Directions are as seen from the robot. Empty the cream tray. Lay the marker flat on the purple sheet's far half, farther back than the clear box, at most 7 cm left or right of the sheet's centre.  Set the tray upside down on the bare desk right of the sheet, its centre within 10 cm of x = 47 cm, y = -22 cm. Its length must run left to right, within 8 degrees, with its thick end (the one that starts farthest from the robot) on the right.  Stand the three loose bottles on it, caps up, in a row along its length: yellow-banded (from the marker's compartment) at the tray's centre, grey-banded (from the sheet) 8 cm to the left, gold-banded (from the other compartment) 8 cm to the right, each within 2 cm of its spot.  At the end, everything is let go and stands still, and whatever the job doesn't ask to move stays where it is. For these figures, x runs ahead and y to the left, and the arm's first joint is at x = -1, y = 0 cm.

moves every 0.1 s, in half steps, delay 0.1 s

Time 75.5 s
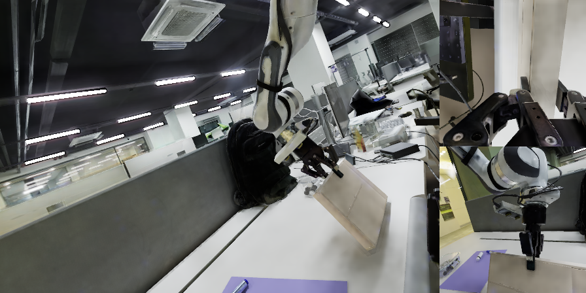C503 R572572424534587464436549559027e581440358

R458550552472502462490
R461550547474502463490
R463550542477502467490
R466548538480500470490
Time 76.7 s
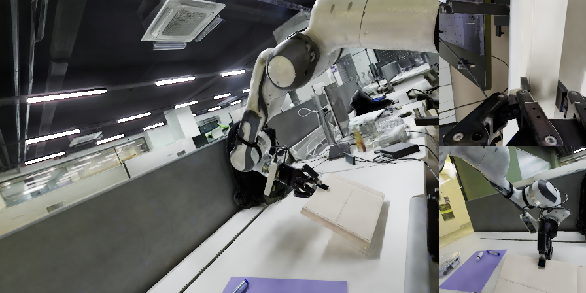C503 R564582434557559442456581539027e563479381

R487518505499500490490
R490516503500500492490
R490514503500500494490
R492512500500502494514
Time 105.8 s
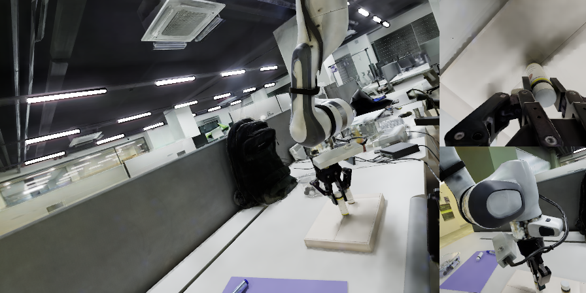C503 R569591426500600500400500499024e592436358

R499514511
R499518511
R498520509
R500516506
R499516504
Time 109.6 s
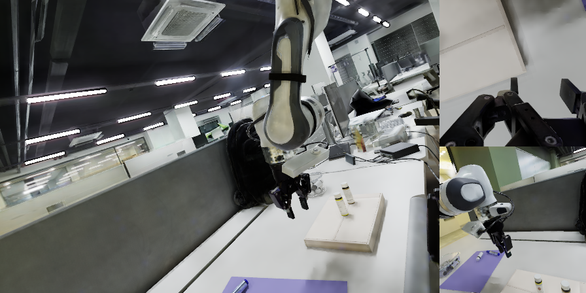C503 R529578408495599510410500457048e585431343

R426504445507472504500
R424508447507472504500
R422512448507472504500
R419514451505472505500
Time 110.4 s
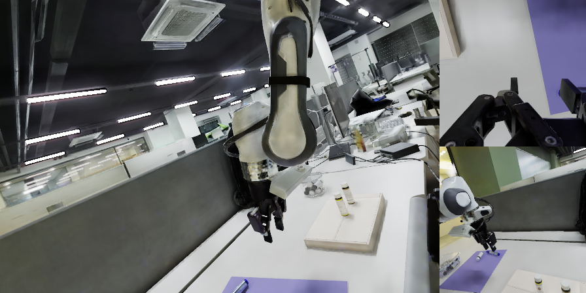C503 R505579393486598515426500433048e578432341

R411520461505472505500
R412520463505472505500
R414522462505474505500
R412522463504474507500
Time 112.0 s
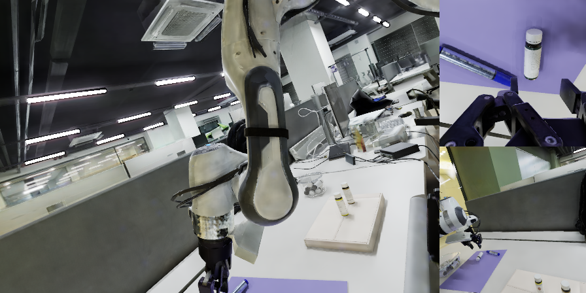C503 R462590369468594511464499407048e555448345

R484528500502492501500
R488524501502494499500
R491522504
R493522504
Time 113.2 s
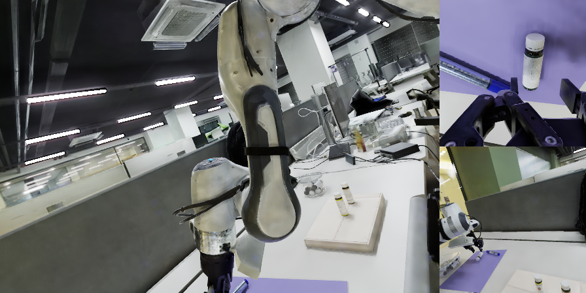C503 R460596369468594511466499406048e550453345

R498504501
hold
hold
hold
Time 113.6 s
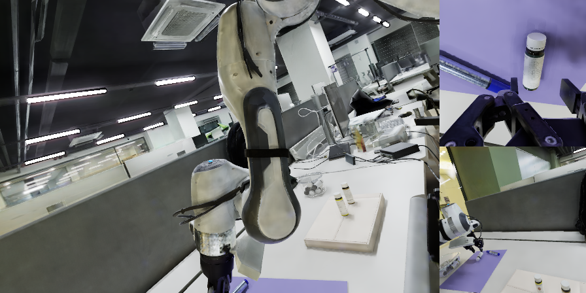C503 R460597369468594511467500405048e549453345

hold
hold
R501520502
R499538504
R499552504
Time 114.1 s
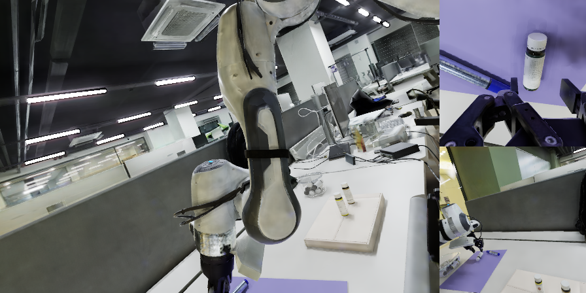C503 R460598370468594511468500405048e549454345

R499558502
R496546501
R494532500
R494516500
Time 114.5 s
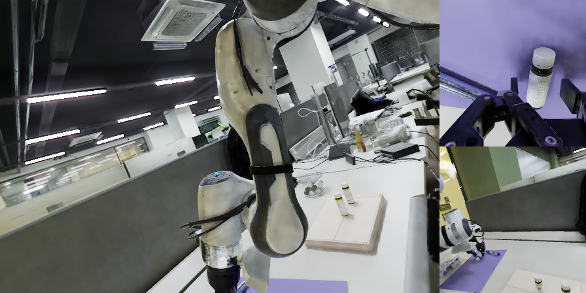C503 R460605370468594511469500405048e545458345

R494506500
hold
hold
R500500500501504502460
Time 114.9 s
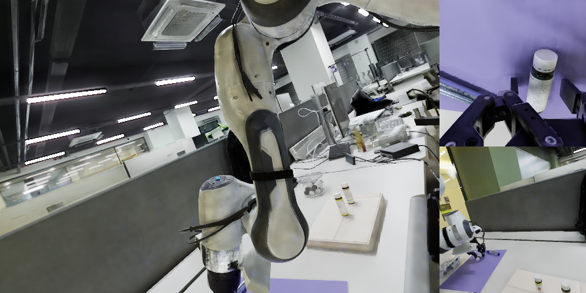C503 R460606370468594511469500405048e544460345

R500500500500504500460
R501500498500504500460
R501500496498504501464
R501500498498504501473
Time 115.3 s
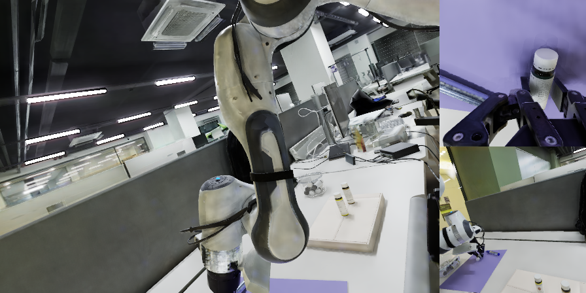C503 R460606370468594511469501405025e544460345

R502500499498502501477
R502500499498502501477
R502500499500500500477
hold
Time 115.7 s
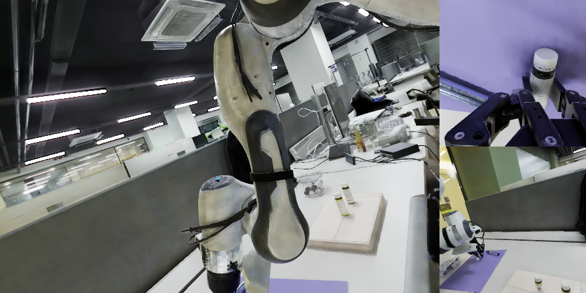C503 R459606370468594511468500405023e544460345

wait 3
R504482499
R506462498
R524448506498500494490
R543436516496500491490
R571438527493498479490
R592442536492496469490
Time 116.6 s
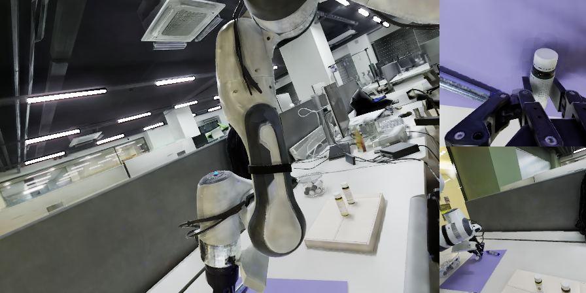C503 R461603371469594510466499406023e547457347

R603448539490494461490
R606454535489492457490
R603458529487492456490
R602462525485490456490
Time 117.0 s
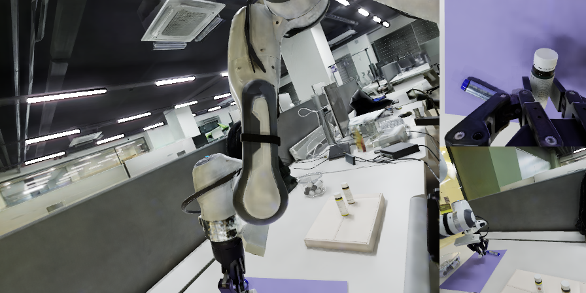C503 R474598378486599505466500406023e558451355

R598462526485492456490
R592462530485492456490
R587462533485492456490
R585462534485492456490
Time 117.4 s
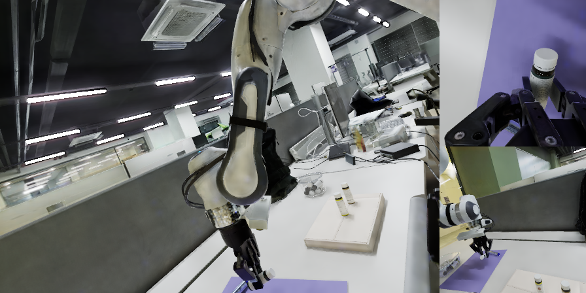C503 R488596382508600498467501406023e563449358

R583462534483492459490
R583462534483492459490
R584466536481494459490
R582470539481494457490
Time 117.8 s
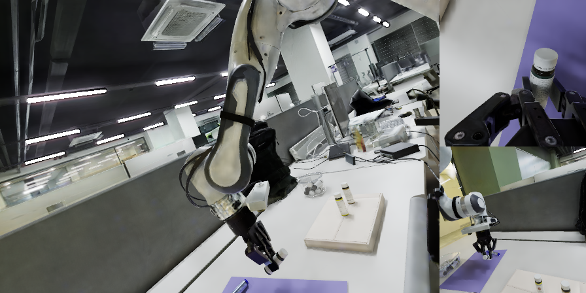C503 R502592387529595493469502405023e564449359

R580476539481496457490
R578480538481496457490
R576482540481496457490
R576480540481494457490
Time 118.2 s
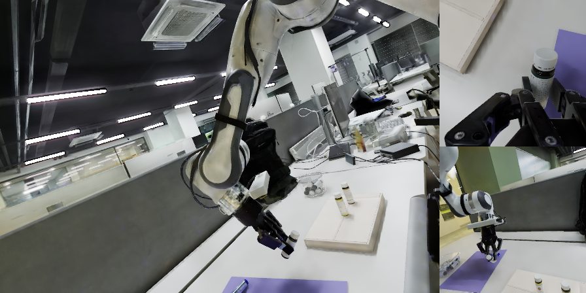C503 R515589392548586486470501405023e563452361

R577480544483494457490
R578478546485492456490
R578478548484492455490
R577478550484492455490
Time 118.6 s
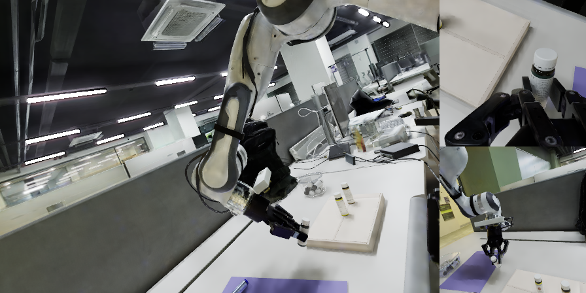C503 R528587397565573480470500405023e561457365

R577478550484492455490
R577480550484492455490
R577480550484494455490
R577480550484494455490
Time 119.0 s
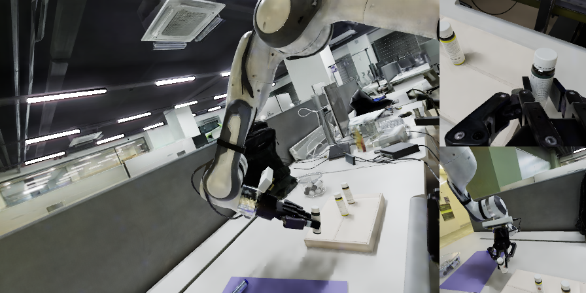C503 R541586403579556477472500404023e557465369

R573482549486494462490
R565484545488494468490
R551484538492496475490
R532494529494496483490
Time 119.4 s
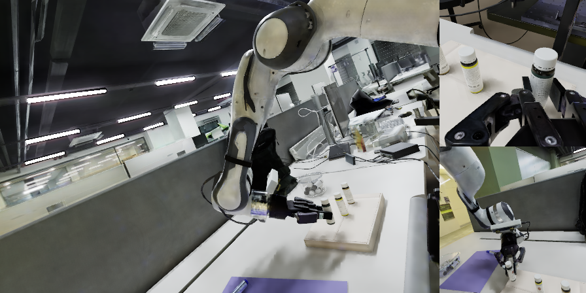C503 R553586409588541475473500404023e555473372

R514504521495496489490
R504508515494496493490
R501508512494496493490
R499504513495496495490
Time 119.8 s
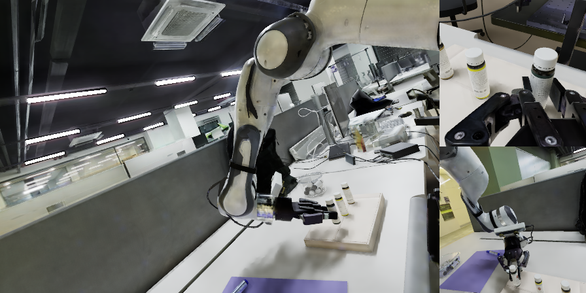C503 R556589410589537475473500404023e554476373

R499502513497496495490
R500502515497496495490
R498502515497496497490
R497504513
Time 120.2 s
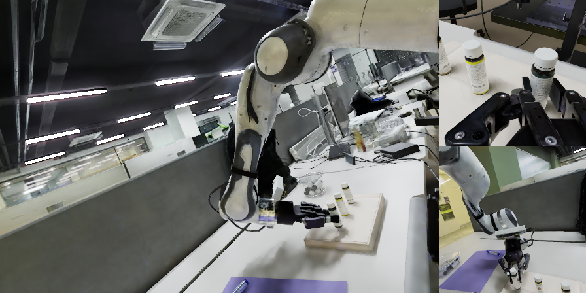C503 R557591410590536475473500404023e554479374

R497500513
R497496513
R498494515
R498492515
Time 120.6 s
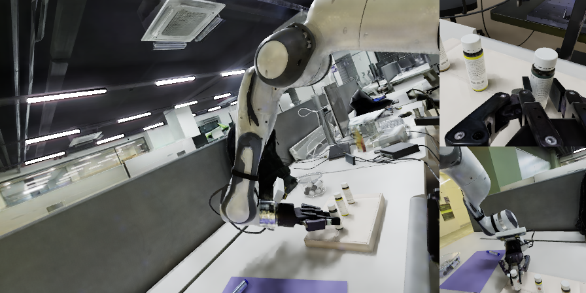C503 R556593410590536475473500404023e553480374

R499490513
R500490506
R502492501
R501494498
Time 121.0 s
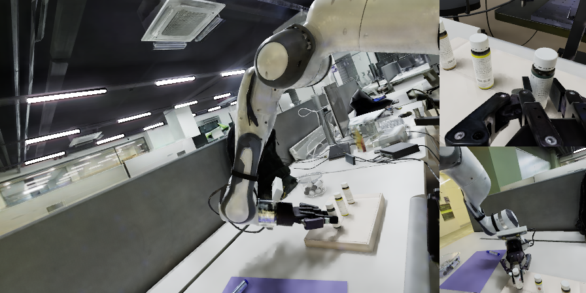C503 R556592412590536476475499403023e553481374

hold
hold
hold
hold
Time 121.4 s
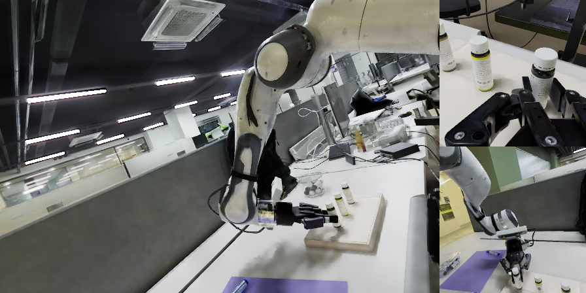C503 R556592412591535476475499403023e553481374

hold
R499510502
R495520505
R495524505
R497526505
R499520502
R499514502
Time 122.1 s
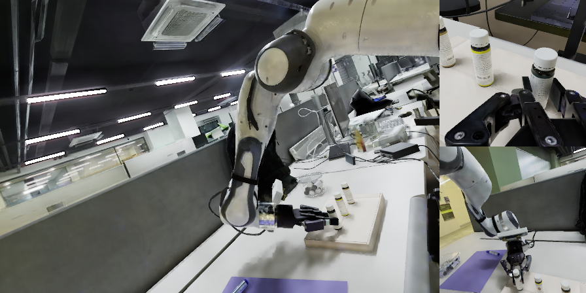C503 R556594412591534476475499403023e552483374

R499514502501500502525
R499514502501500502525
R499514502501500502525
R499512502501500502517
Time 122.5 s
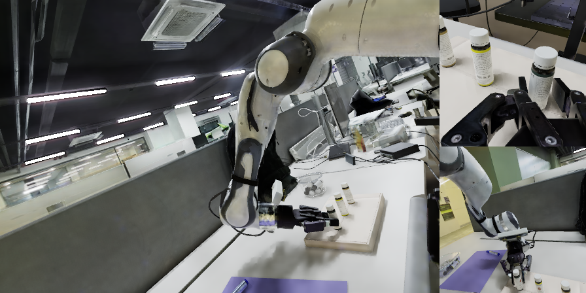C503 R556594412591534476475499403035e552484374

R499508502501500502509
R497504503
hold
hold
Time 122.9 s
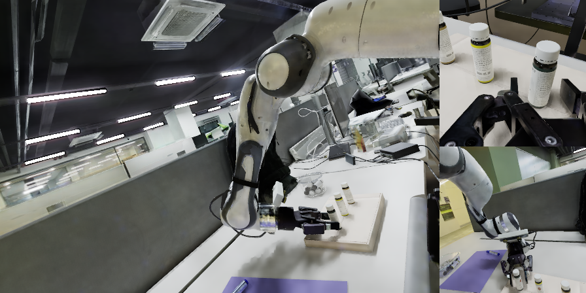C503 R556596412591534476475499403048e552485375

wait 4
R501492498
R501486498
R486476502
R472468505
R453452510
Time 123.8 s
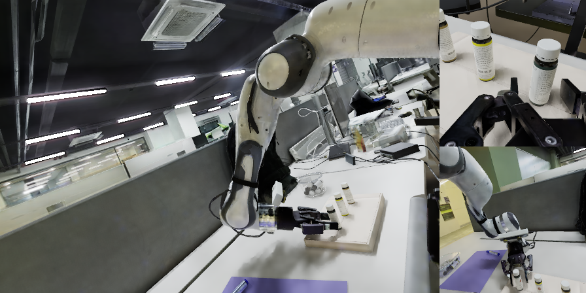C503 R555596413591535476475499403048e551485374

R441440511
R448424507
R459414502
R472414497498506499535
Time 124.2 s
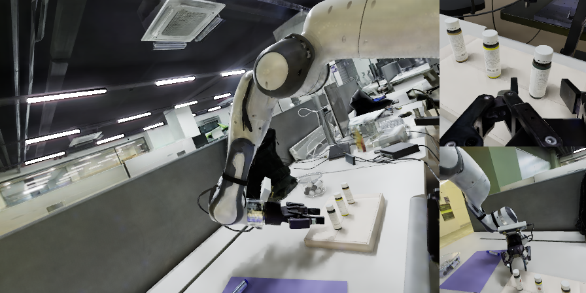C503 R547588416591535478477500403048e550485373

R482414494498506499535
R487424491498506499532
R491434488496506499524
R496454485496506499515
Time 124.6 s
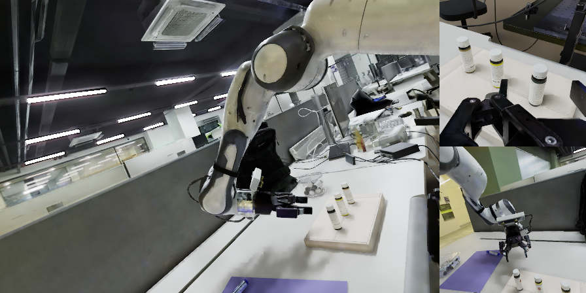C503 R544578418591535479477501403073e549482371

R497470482496506499507
R501480481498506499500
R501484481498506499500
R503484481498506499500
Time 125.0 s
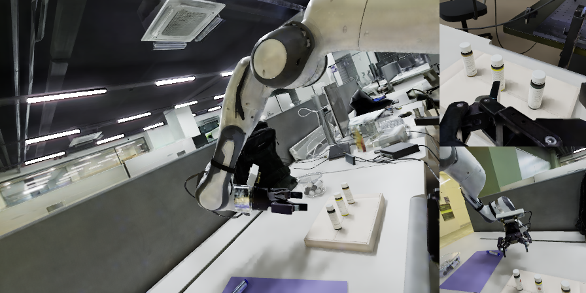C503 R543576418591536479477500403084e550480371

R503484481498506499500
R502486485498506499500
R501488489
R502492493
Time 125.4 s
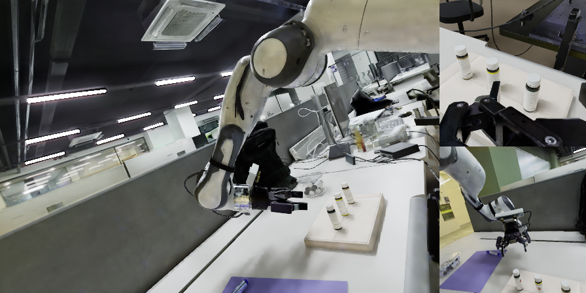C503 R543574416591535476475499403084e550480371

R503498497
hold
R504502499
R504502499
hold
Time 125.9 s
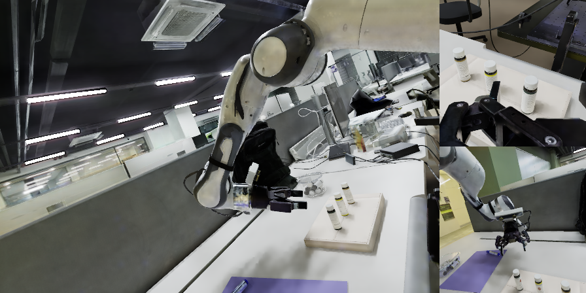C503 R543573416591534476475499403084e550479370

hold
hold
hold
hold
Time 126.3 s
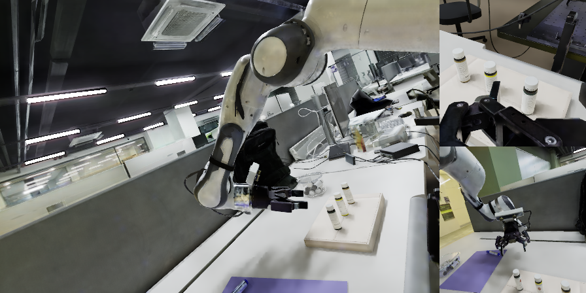C503 R544573416591534475474499403084e550479371

hold
hold
hold
hold
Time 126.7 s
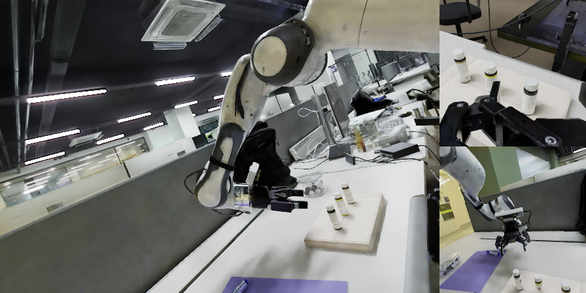C503 R544573416591534475474499403084e550479371

hold
hold
hold
hold
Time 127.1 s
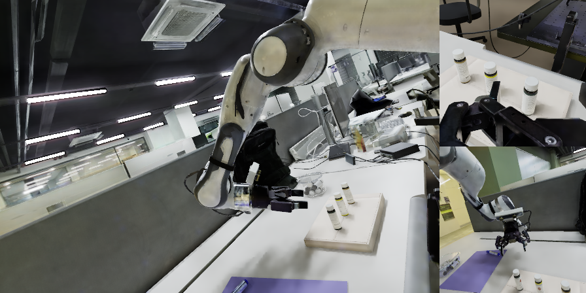C503 R544573416591534475474499403084e550479371

done
